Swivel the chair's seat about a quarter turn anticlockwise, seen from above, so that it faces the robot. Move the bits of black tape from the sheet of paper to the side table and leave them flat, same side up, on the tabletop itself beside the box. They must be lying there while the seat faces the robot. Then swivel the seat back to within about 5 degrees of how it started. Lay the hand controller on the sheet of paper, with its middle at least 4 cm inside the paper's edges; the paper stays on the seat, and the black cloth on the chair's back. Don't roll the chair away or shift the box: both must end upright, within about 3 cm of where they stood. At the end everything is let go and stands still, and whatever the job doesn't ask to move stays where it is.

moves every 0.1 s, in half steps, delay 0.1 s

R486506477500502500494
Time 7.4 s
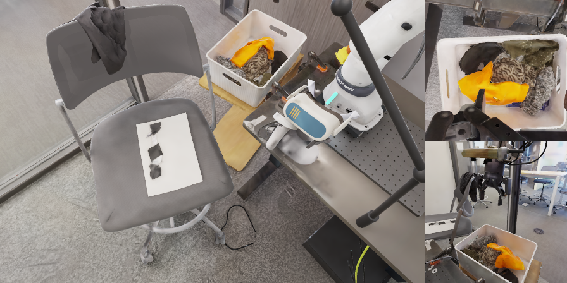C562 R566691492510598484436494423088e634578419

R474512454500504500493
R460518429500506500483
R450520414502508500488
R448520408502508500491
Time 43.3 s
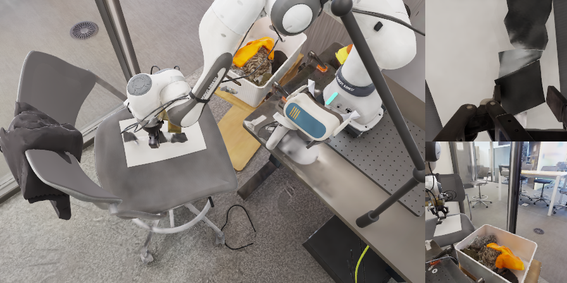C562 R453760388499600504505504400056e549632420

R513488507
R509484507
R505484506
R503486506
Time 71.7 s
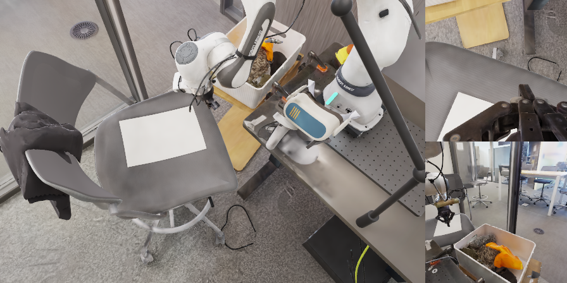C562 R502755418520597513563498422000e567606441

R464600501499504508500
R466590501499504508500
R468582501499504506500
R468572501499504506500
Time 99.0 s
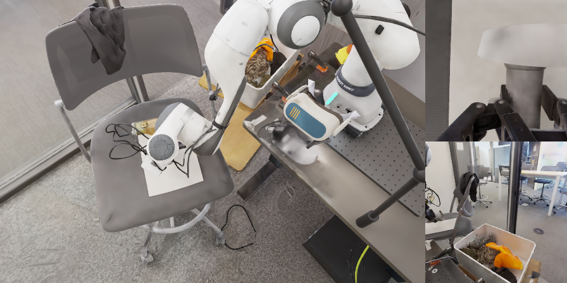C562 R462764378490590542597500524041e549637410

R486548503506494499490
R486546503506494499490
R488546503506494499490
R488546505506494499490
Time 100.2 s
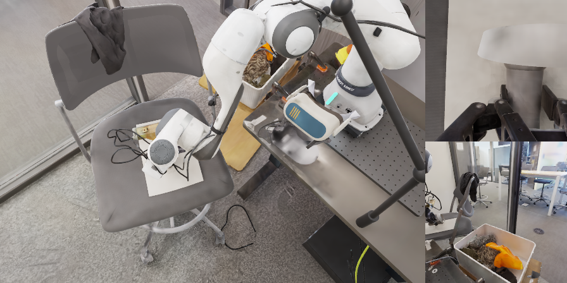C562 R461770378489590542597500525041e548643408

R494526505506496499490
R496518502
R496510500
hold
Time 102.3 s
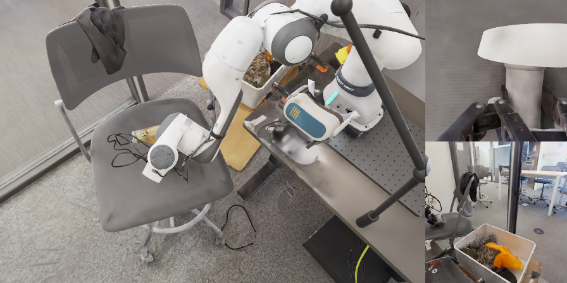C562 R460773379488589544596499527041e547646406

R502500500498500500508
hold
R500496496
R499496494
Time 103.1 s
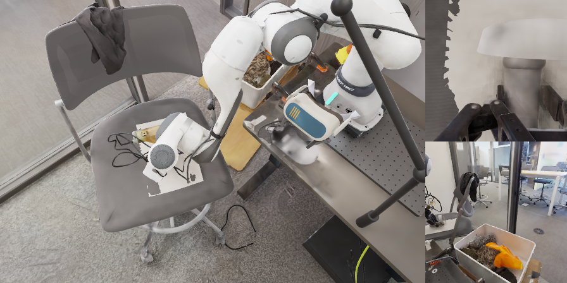C562 R460774379489589544596499527049e547645407

hold
R500496502500500500522
R500498502502500500521
R500498500502500500520
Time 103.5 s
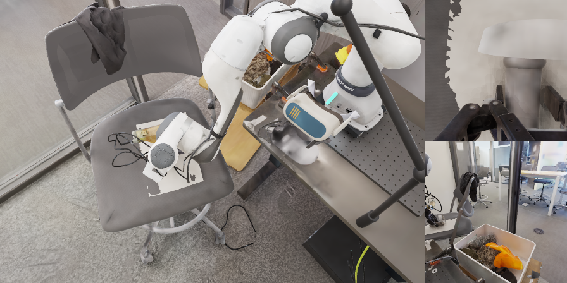C562 R460773379488589544596499527060e547645407

R500500500502500500511
hold
hold
hold
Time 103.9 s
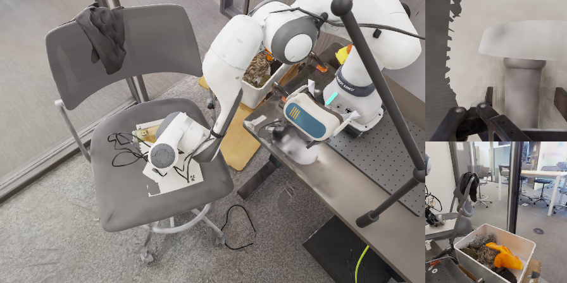C562 R460773379488589544596499527071e548645407

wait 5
R503478492
R505456484
R507416467500502500509
R514382455500502500509
R521362448498502498513
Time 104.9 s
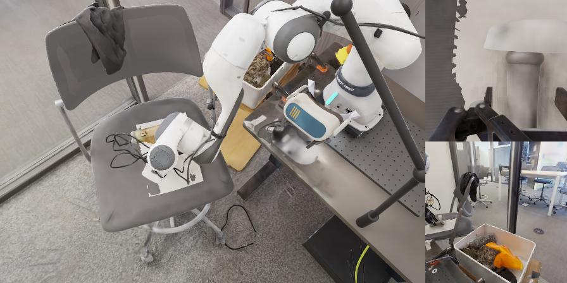C562 R459766375487589544596500527080e549641405

R527352445498502498505
R530372455500502496507
R529396465
R525440484
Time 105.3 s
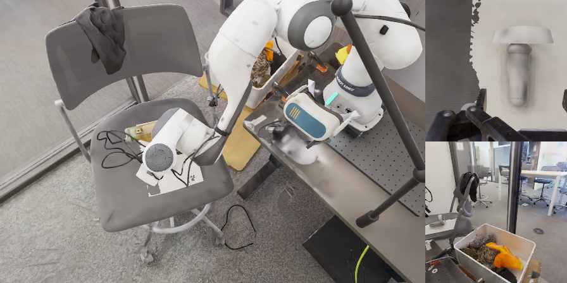C562 R461745366487588545597501526088e552631404

R518474496497498494500
R512498505497498494500
R511506507495498494500
R509506505495500494500
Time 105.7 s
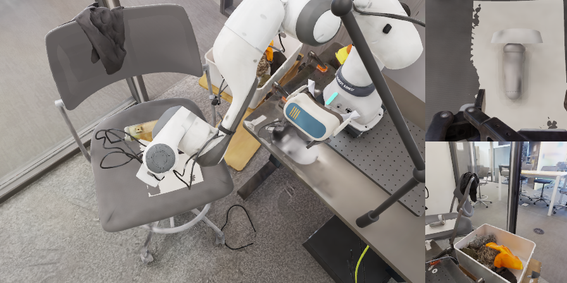C562 R463741365487588546596501526088e554627403

R505502506495500494500
hold
hold
hold
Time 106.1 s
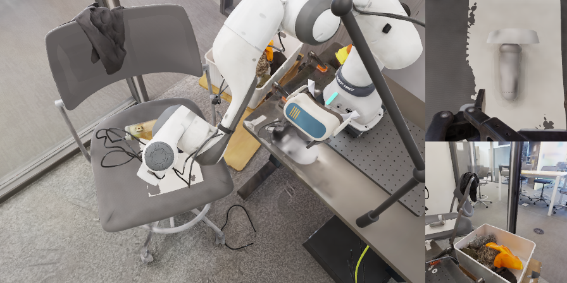C562 R463742366489589545597499526088e554627404

R499500494
R499502494
R500502496
hold
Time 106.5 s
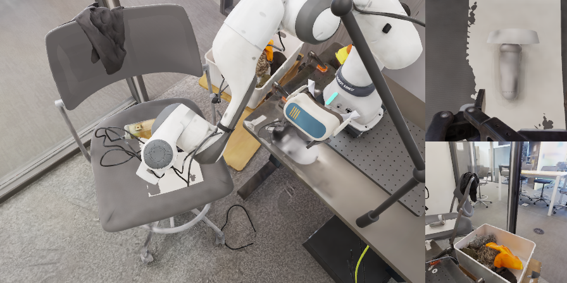C562 R463741366489589544596499526088e554627404

hold
hold
hold
hold
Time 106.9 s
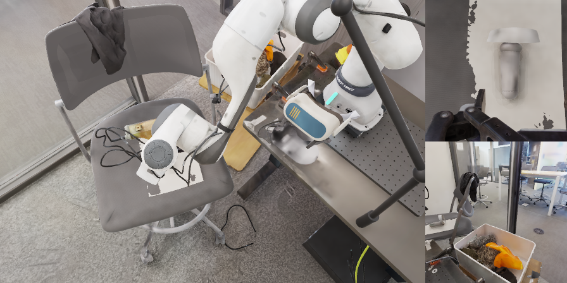C562 R463742366489589544596499527088e554627404

hold
hold
hold
hold
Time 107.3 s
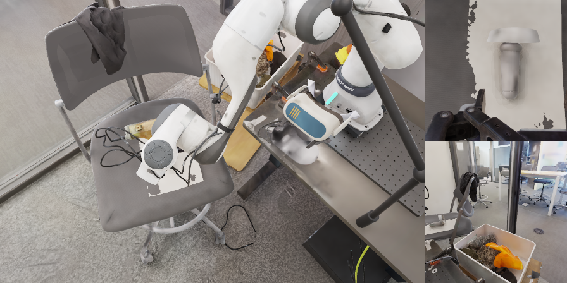C562 R463742366489589544596499527088e554627404

hold
hold
hold
hold
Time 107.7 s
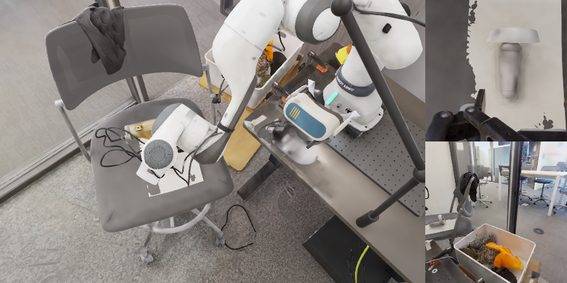C562 R463742366489589544596499527088e554627404

done
